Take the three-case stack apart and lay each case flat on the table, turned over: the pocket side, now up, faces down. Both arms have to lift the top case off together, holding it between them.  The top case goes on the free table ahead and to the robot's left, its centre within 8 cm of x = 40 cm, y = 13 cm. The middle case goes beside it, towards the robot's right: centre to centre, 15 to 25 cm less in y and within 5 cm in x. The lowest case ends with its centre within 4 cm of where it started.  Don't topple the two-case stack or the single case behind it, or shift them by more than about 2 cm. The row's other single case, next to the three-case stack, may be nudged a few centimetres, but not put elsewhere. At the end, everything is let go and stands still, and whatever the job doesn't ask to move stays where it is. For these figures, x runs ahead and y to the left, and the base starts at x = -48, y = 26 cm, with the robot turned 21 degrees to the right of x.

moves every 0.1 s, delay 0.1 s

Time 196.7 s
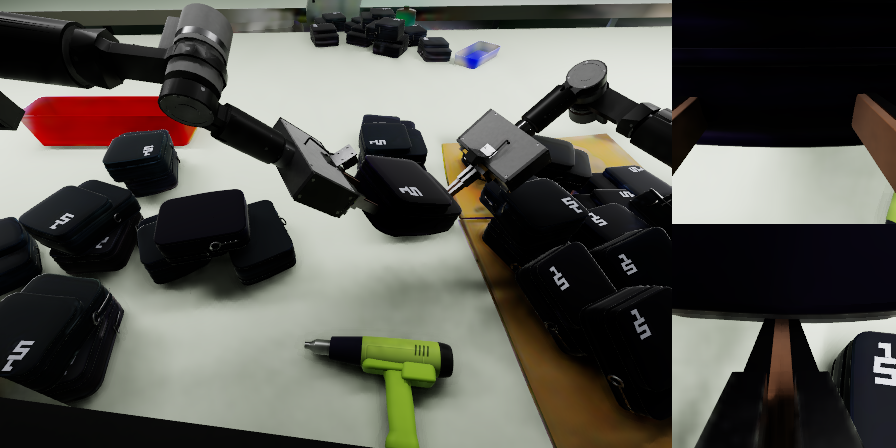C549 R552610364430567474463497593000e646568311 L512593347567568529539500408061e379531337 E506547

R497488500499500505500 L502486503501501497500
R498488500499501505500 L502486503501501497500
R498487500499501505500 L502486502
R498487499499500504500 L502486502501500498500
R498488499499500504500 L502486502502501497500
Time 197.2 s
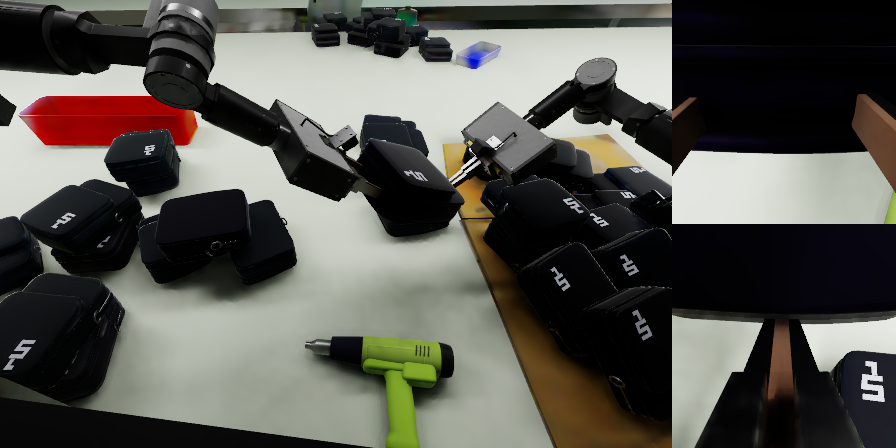C549 R552605364425561474464496593000e647569310 L513586348571564529538500408061e376530336 E506547

R498487500498501505500 L501486502501501497500
R498487500498501505500 L501486502501501497500
R498488500499500505500 L502486502501501497500
R498489499499500504500 L502488502501500498500
R498488499499501504500 L502488502501500498500
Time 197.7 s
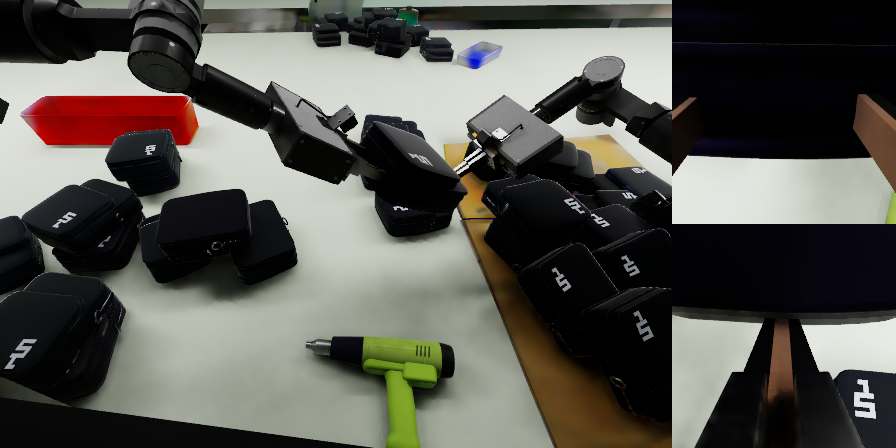C549 R552600364420554473465496594000e648570310 L514578349575560529537500407061e374529336 E506547

R498487499499501504500 L502486502501501497500
R498487499499500505500 L502486502501501497500
R498487500499500505500 L502487501501501497500
R498491500499500503500 L501491501
R498491499499501503500 L501491501501500498500
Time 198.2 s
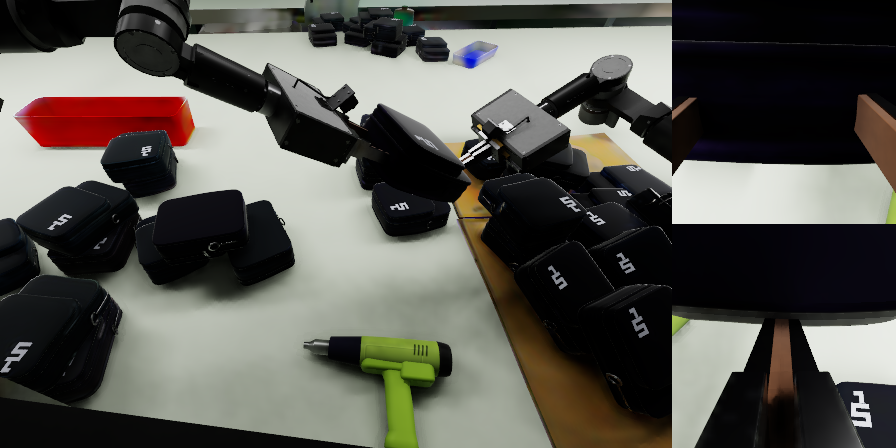C549 R552595364417549473467495594000e649571310 L515571350578555530536500407061e372529335 E506547

R497488499499501504500 L502488501501500498500 B499499505
R498488499499500505500 L501488501501501498500
R498490499499500504500 L501490501
R498491499499500503500 L501492501501500498500
R498494499 L501495500
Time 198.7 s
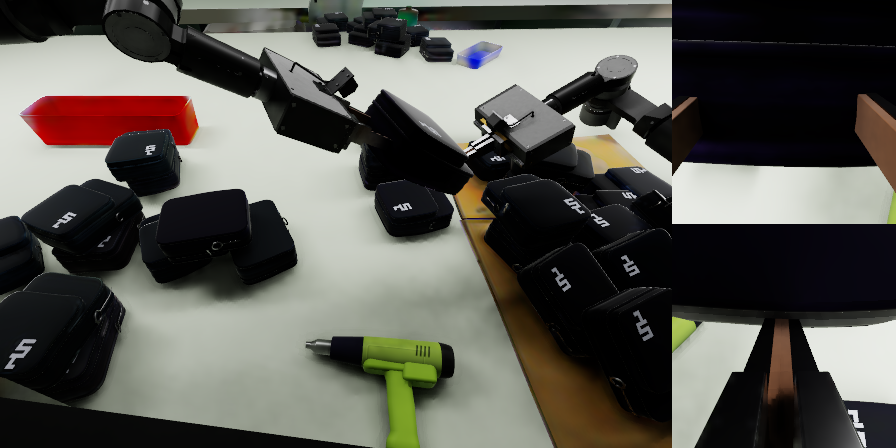C549 R550590364414543473468495595000e649572310 L514565351580552531535500406061e370528334 E506547

R499496499 B499499495
R499497499 B499499492
R498497499 B499499490
R498497499 B499499488
R499498499 B499499485
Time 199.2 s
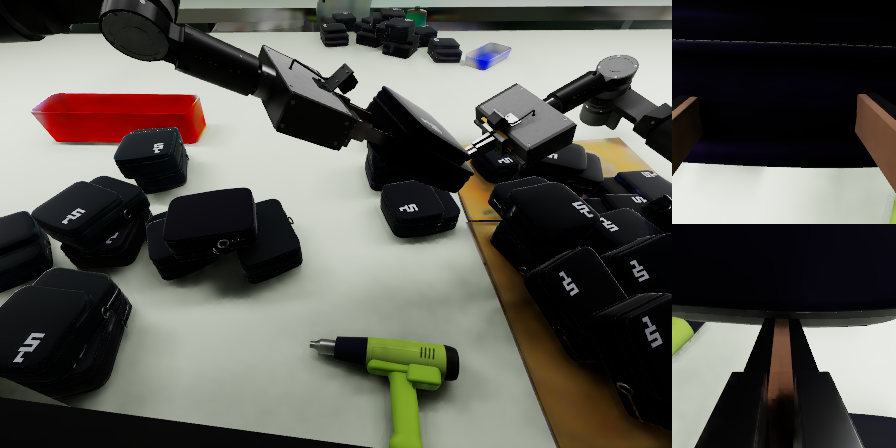C549 R551590364414543473468495595000e649572309 L515565351580551531535500406061e370528334 E506547

R499498499 B499499483
R498497499 B499499481
R498497499 B499499478
R499497499 B499499476
R499497499 B499499473
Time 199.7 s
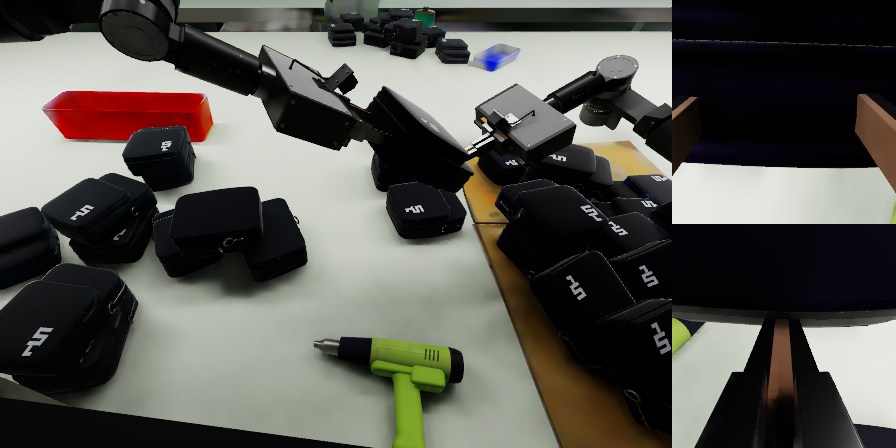C549 R551590364414543473468495595000e649572309 L515565351580551531535500406061e370528334 E506547

R499497500 B499499471
R498497500 B499499469
R498497499 B499499467
R499498499 B499499467
R499498499 B499499467
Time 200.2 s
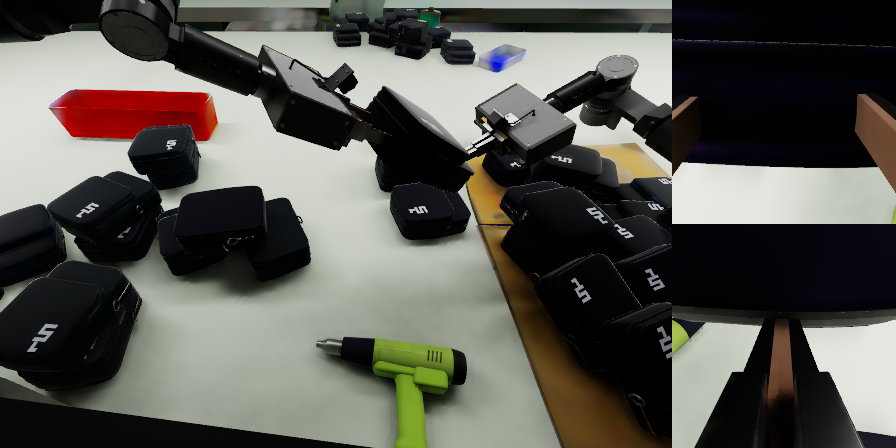C546 R548580369414543473468495595000e647562315 L513555355580551531536501407061e368519338 E506547

R498497499 L501501500493496498500 B499499469
R498497499 L501501500487492495500 B499499470
R498497499 L501501500478486491500 B499499471
R498497499 L501501500471482489500 B499499472
R498497499 L501501500466479487500 B499499472
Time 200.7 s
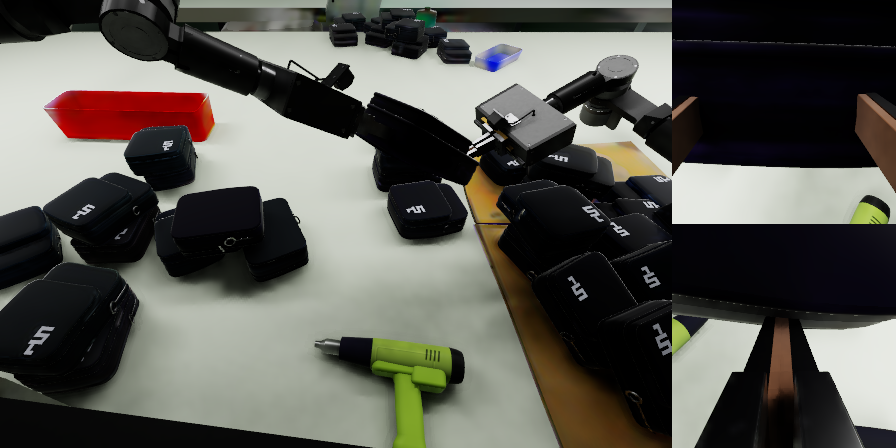C546 R548580369414543473468495595000e647563315 L512555355580551531549473417061e368519338 E506547

R498497499 L501501500463476486500 B499499473
R498497499 L502501500461475486500 B499499474
R498497499 L502501500461475485500 B499499474
R498497499 L501501501461475485500 B499499475
R498497499 L501502501461475485500 B499499476
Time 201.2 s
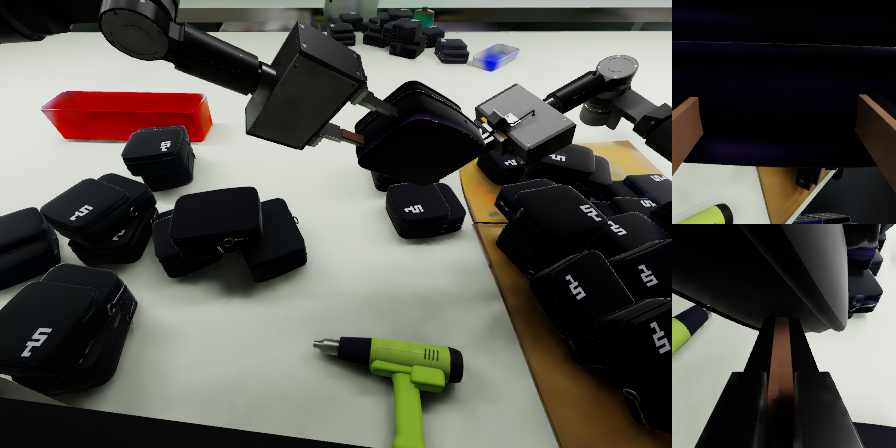C549 R551590364413543474469496595000e649572309 L515564351581551530555417495061e371529335 E506547

R499497499 L501502501460475485500 B499499476
R499497499 L501502500460475485500 B499499477
R498497499 L501502501460474485500 B499499478
R498497499 L501501501461475486500 B499499478
R498497499 L500501500462475486500 B499499479
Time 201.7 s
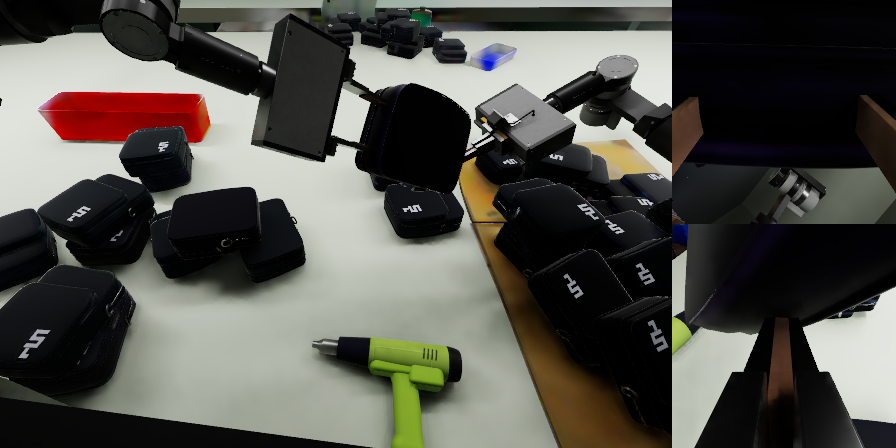C549 R551590364414543474469496595000e649572309 L515564351581551529518430569061e371529335 E506547

R498497498 L500502500462475486500 B499499480
R498497498 L500502500466478487500 B499499480
R499497499 L501502500468480488500 B499499481
R499497499 L501502500476485491500 B499499482
R498497499 L501502500484490494500 B499499482
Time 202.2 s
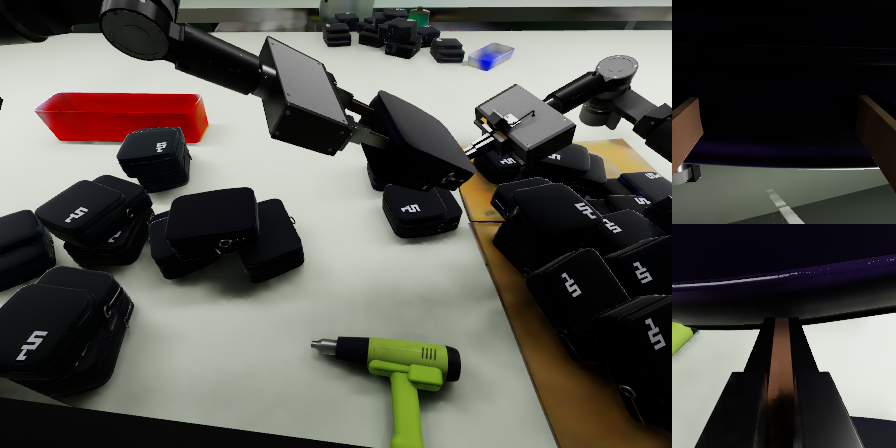C549 R551590364414543473469496595000e650572309 L515565351581551530472489595061e371530335 E506547

R500500499501500500500 L501506499492496498500 B499499483
R501503498501501498500 L501510499497500501500 B499499484
R502506497501501497500 L502514499499501503500 B499499484
R503507497501501497500 L502516499499501503500 B499499485
R503507497501501496500 L502516499499501503500 B499499486
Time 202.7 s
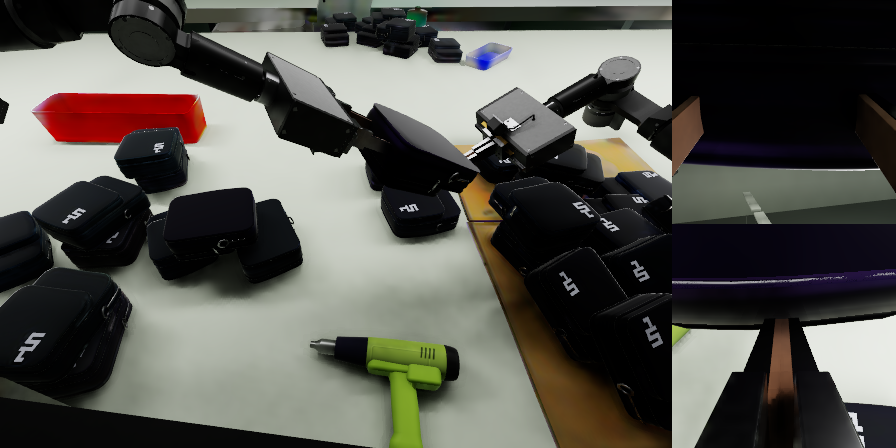C549 R552593363415546475470495595000e652572308 L515568351580553528467500594061e372531336 E506547

R502504498 L501512499 B499499486
R502504498501500498500 L502511499499501502500 B499499487
R502506497501501497500 L502514498499502502500 B499499488
R503507496501501496500 L502516498499502502500 B499499488
R503507496501501496500 L502516498499501503500 B499499489
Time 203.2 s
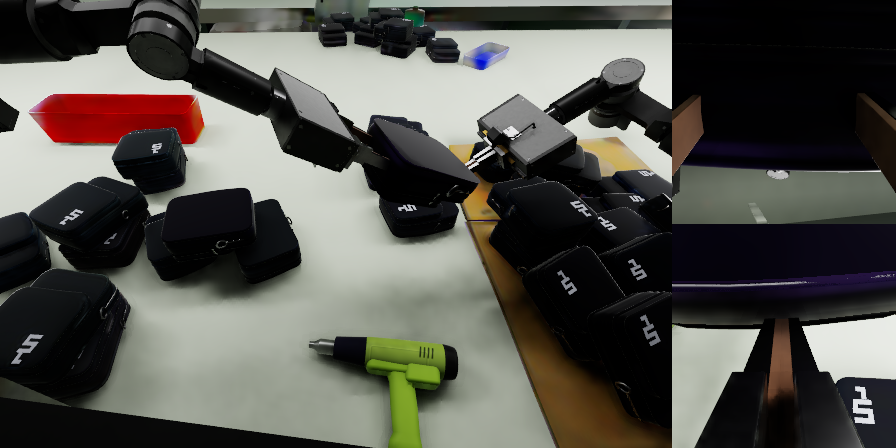C549 R554598362418553478471496596000e655571306 L516576350578557525469500595061e373534337 E506547

R502504497 L502512499 B499499490
R502504497501501498500 L503512499499501502500 B499499490
R502506496501501497500 L502515498499502503500 B499499491
R503507496501501496500 L503516498499502503500 B499499492
R503507496501501496500 L503516498 B499499492
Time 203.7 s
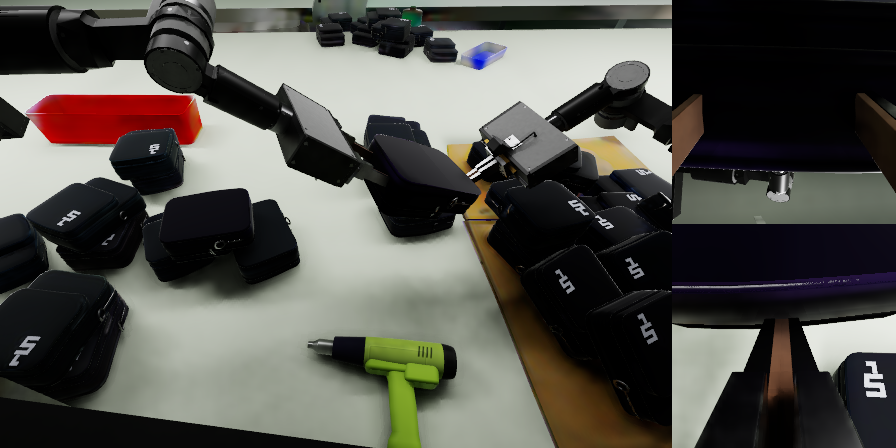C549 R556602361421559480473496596000e658570305 L516582349576561523471500596061e375536338 E506547

R503507496501501497500 L503515498499501502500 B499499493
R501503497 L503510499 B499499494
R501503497501500498500 L503510499500501502500 B499499494
R501506496501501497500 L502513498499501503500 B499499495
R502507496501501497500 L503515498499501503500
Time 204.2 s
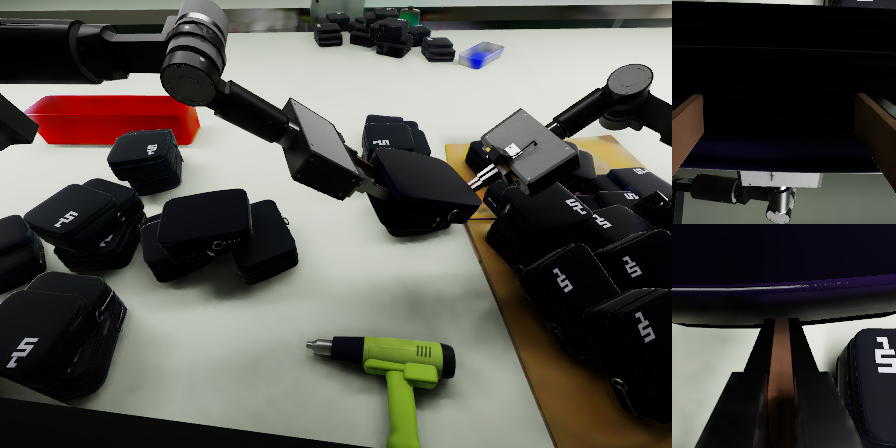C549 R558606359425564483475496597000e660569303 L517588348574564521473500596061e377538339 E506547

R503507496501501496500 L504515498499502502500
R503507495501501496500 L504515498500502503500
R501503496 L503511499
R501503497500501498500 L503511499500501502500
R502506496500501497500 L503514498499501502500
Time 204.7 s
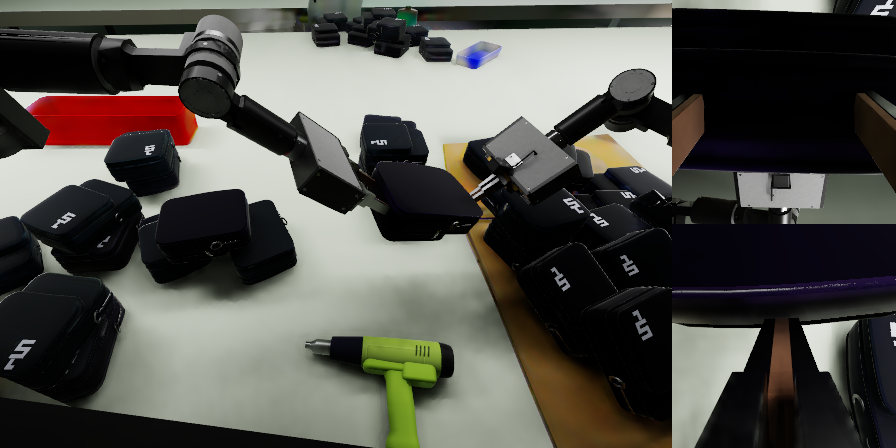C549 R560611358429569485477497597000e663567302 L517595347571568519475500597061e380540340 E506547

R502507495501501497500 L504515498499501502500
R502507495501501496500 L504515498499502503500
R502507495501501496500 L504514498499502503500
R501505496 L504511499
R501505496500500498500 L504512499500501502500
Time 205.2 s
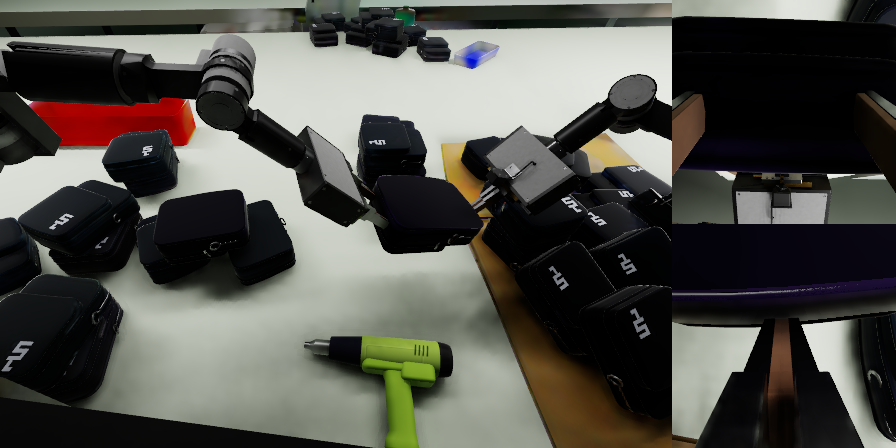C549 R562615356434574488479497598000e665566301 L518602346568571516477500597061e383542341 E506547

R502506496500501496500 L504514498
R502507496501501496500 L504514498499502502500
R501507495501501497500 L504514498499502503500
R502507495500501497500 L504514498
R501505496500501497500 L504512499500501502500 B499499506
